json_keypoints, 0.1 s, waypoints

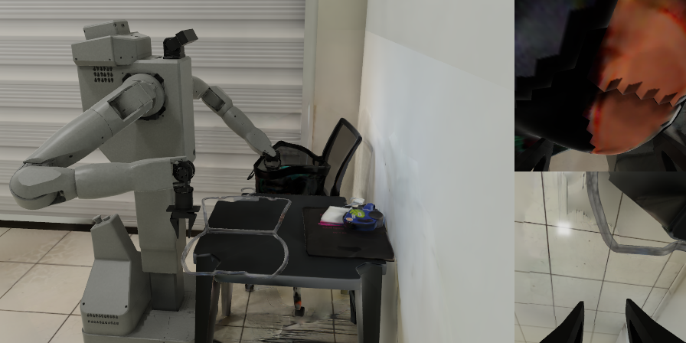R 212 -414 135, -1 -19 -98, 99 14 -4, 33. L 432 438 -83, -1 -18 -98, 9 -98 18, 81. Camera 589 -1689 830, -10 93 -34, 99 11 0
{"right": {"points": [213.2, -391.5, 252.5, 185.7, -417.6, 135.6, 238.2, -410.3, 133.6]}, "left": {"points": [433.5, 459.8, 35.2, 436.4, 388.6, -73.8, 427.5, 487.8, -91.9]}}

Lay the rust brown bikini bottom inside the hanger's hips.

{"right": {"points": [212.2, -391.9, 252.0, 183.6, -416.6, 135.0, 237.0, -409.2, 132.8]}, "left": {"points": [437.6, 456.2, 31.2, 441.1, 384.9, -77.8, 431.7, 484.4, -95.9]}}
